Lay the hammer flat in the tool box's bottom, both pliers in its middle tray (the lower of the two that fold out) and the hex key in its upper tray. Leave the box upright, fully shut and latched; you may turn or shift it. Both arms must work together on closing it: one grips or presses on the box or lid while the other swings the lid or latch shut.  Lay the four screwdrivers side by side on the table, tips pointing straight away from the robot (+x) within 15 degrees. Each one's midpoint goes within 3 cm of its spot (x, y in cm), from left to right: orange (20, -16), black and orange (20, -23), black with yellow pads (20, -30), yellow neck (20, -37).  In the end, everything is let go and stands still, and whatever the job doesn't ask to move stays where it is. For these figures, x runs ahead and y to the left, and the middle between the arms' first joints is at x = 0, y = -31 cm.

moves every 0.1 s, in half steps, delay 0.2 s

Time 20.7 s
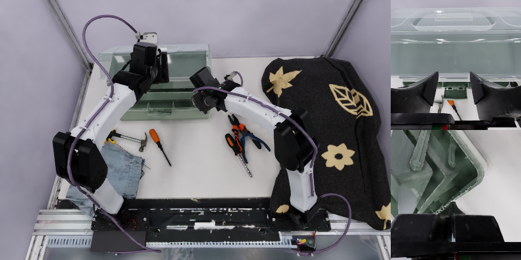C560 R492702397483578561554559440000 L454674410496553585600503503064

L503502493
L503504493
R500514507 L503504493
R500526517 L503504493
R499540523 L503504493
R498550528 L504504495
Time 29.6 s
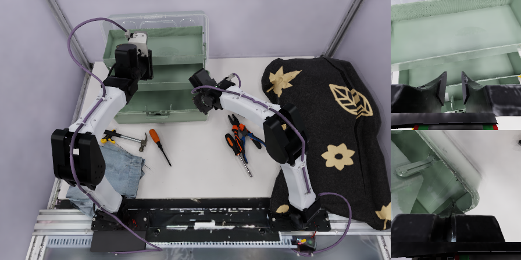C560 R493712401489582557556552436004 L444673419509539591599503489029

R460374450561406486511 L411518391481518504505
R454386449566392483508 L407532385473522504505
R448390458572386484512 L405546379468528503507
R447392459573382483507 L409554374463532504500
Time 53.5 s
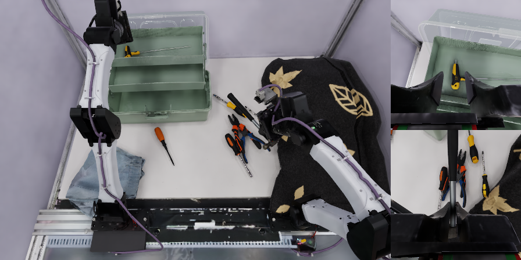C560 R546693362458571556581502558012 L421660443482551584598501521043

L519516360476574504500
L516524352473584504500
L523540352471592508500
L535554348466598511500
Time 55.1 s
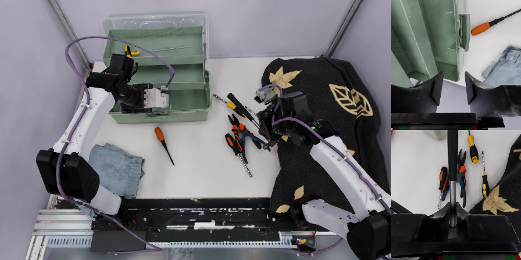C560 R546693362458571556581502558012 L443686383523589539489543410043

L533588467502588572495
L526594474499574562500
L515606487493548542500
L510618493488530528500
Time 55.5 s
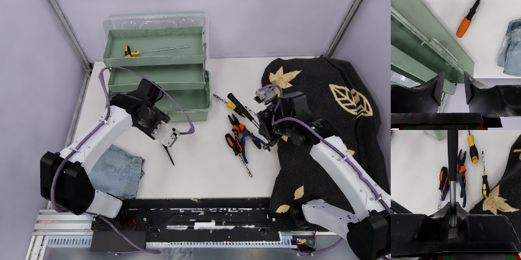C560 R546693362458571556581502558012 L451698375508593536435532431039

L507590500487516516500
L506562501488510511500
L506530498492506506500
L503520493492506506500
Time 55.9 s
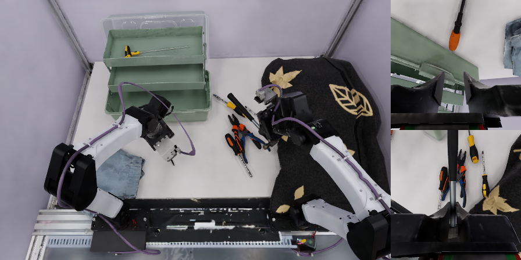C560 R546693362458571556581502558012 L452711374501594533422522441039

L501524487489504505500
L498526484487504506500
L498524484487504506500
L496522483487502506500
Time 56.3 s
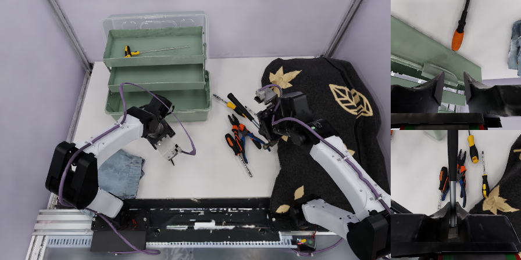C560 R546693362458571556581502558012 L453711375502594535421523442039

L495516486491502504500
L495508489492500503500
L497502492
L498502497
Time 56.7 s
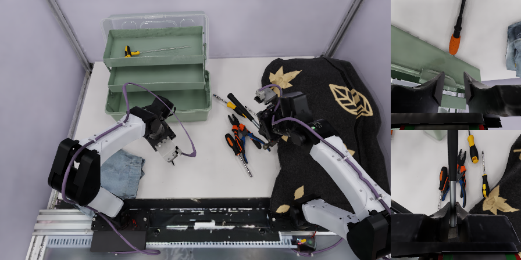C560 R546693362458571556581502558012 L453714374500595531420519443039

hold
hold
L502496503
L502496503
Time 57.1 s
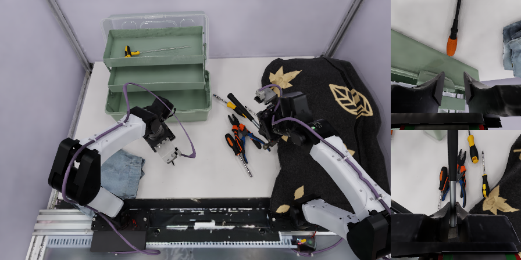C560 R546693362458571556581502558012 L452715373499596529420517442039

L502496503
L502496503
L502496503
L502496503
L502496503
L502496503
L502496503
L502496503
L502496503
L507526507502502499500
L514554510
L518578512502504499500
L517592507
L513578505
L512560511505504497500
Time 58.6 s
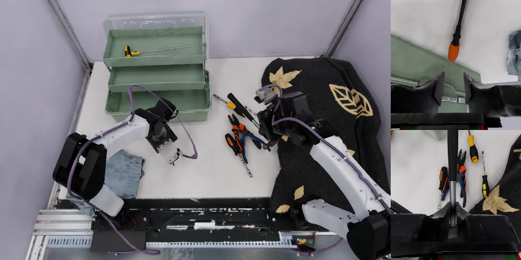C560 R546693362458571556581502558012 L454721374499596529419516443038

L511550512507502495500
L509550509505502497500
L507540503
L503528498
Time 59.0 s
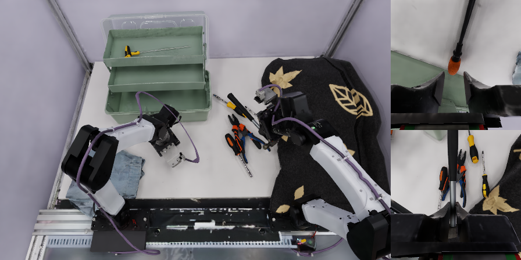C560 R546693362458571556581502558012 L455730375499596529419516444038

L502514496
L501512494
L499512491
L498514490
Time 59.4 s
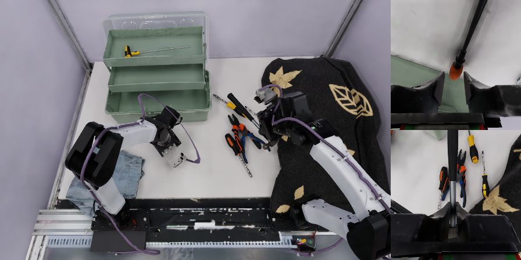C560 R546693362458571556581502558012 L456733377500595531419518444038

L498512490
L500508493
hold
hold
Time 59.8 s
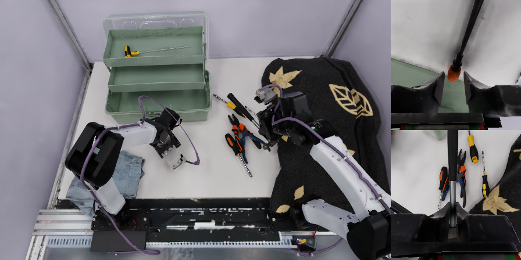C560 R546693362458571556581502558012 L456734376500595530419517444038

hold
hold
hold
L499500498498500501462
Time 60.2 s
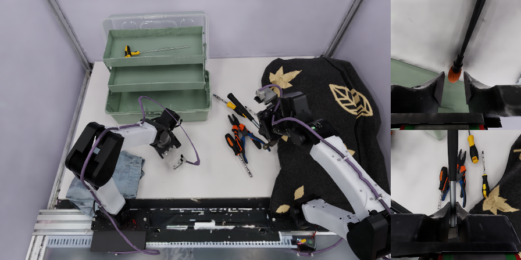C560 R546693362458571556581502558012 L456734376500595530419518444038

L498500501498500501462
L500498500500500500475
L498498501500500500475
L498498501501500502475
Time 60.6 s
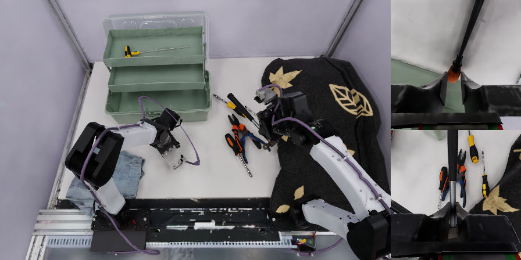C560 R546693362458571556581502558012 L456734375500595530419518444026

L515450504508500497490
L530404508514500492490
L535382495514494492490
L534372486514486492490
L519410467507456495490
L502452447494428499490
L484482433488396504490
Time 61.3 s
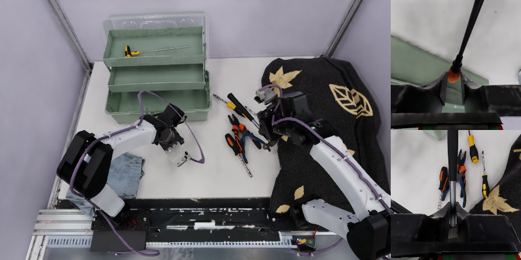C560 R546693362458571556581502558012 L463721374505593535419525446026

L474492425487374506490
L473494426490358507490
L473488426495352506490
L478482430501348504490
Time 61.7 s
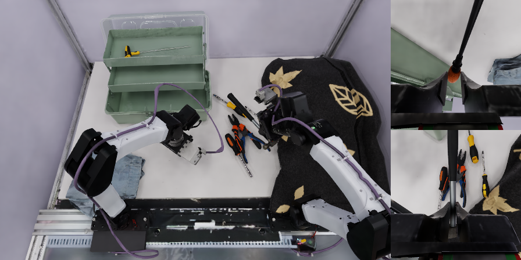C560 R546693362458571556581502558012 L466718366492596528446519418026

L482480429503348505490
L484480425502348506490
L490482424499350506490
L495482423498350504490
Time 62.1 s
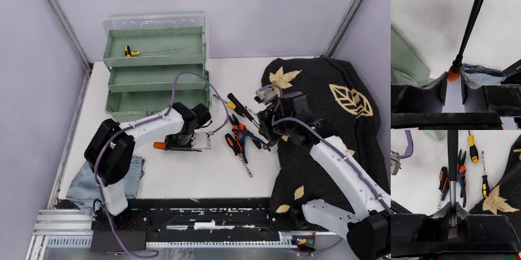C560 R546693362458571556581502558012 L464718358476596515509518402026

L497482423498350504490
L493484410493348507490
L492488398485348510490
L501498411489358505490
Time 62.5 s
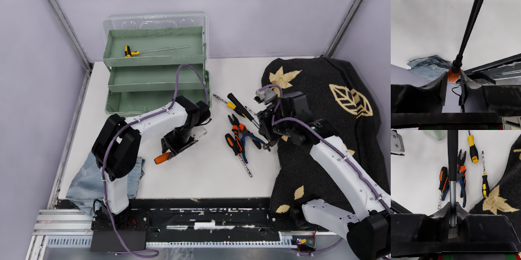C560 R546693362458571556581502558012 L464717348472596496568517429026

L510504427494366502490
L517524454500400500490
L520548476503430500490
L514562492503458500482
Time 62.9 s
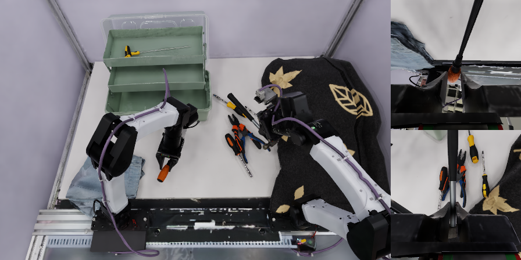C560 R546693362458571556581502558012 L463720335478594475597517482022

L510566503503474500500
L504562509504484502500
L500500500500500500500
L500500500500500500500
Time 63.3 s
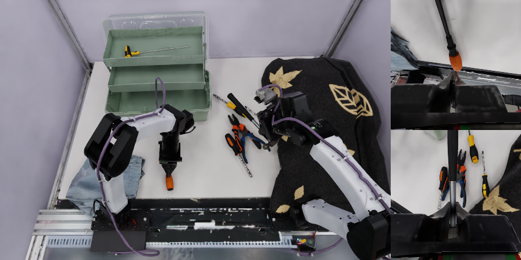C560 R546693362458571556581502558012 L464728332484594472598517502000

L499490498
L498490501
L498490501
L498490501
L498490501
L498490501
L498490501
L498490501
L500490500
L500492500
L501492502
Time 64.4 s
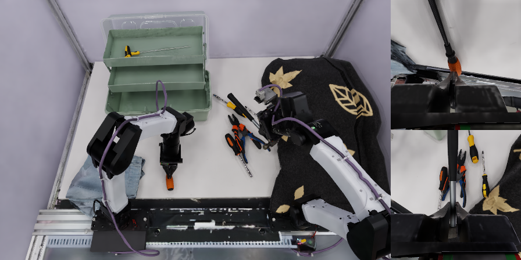C560 R546693362458571556581502558012 L464730332484594471598518502000

L501496502
hold
hold
hold
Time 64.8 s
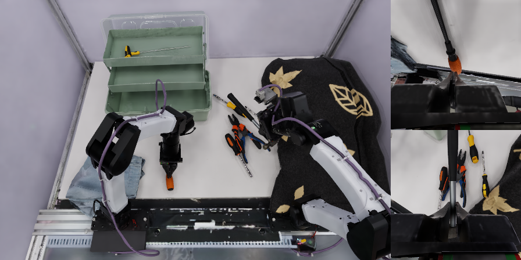C560 R546693362458571556581502558012 L465729332484594472598518502000

L505444507503500498514
L509386513505500497509
L507348510505500497515
L498340497502500499505
L482372495497516502511
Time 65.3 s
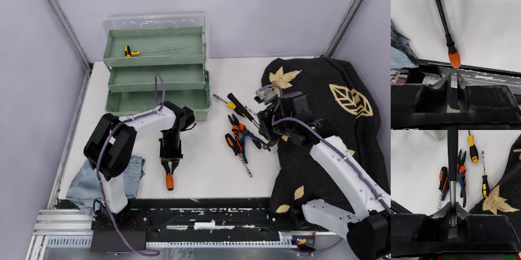C560 R546693362458571556581502558012 L467721335486596475599515503010

L479404508493532507507
L492444565509566499509
L505474614523594491505
L503494647532614490507
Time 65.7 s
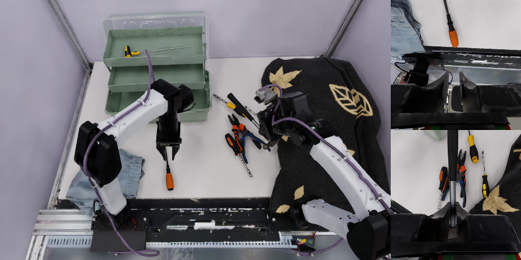C560 R546693362458571556581502558012 L468698339491598482600509497021

L499498662537626494500
L503496671541630488507
L511492676542634483505
L518492678542636480507
